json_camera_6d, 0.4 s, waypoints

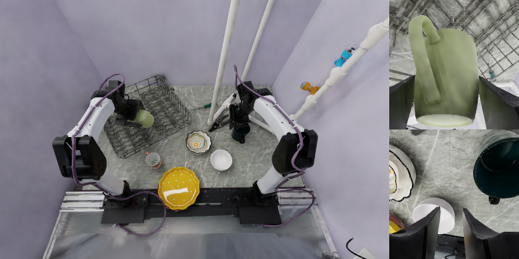R 196 -15 835, -18 30 94, 98 4 18, 29. L -272 -62 837, 6 19 98, 14 -97 18, 78. Camera 855, 2 -52 -86
{"right": {"position": [0.196, -0.015, 0.835], "rotation": [-0.021, -0.952, 0.305, 0.983, 0.036, 0.181], "gripper": 0.029}, "left": {"position": [-0.272, -0.062, 0.837], "rotation": [-0.988, -0.126, 0.086, 0.140, -0.973, 0.182], "gripper": 0.078}}

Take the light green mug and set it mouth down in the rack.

{"right": {"position": [0.217, -0.018, 0.869], "rotation": [-0.047, -0.977, 0.207, 0.999, -0.041, 0.034], "gripper": 0.028}, "left": {"position": [-0.319, -0.024, 0.852], "rotation": [-0.999, 0.033, -0.042, -0.051, -0.841, 0.538], "gripper": 0.037}}
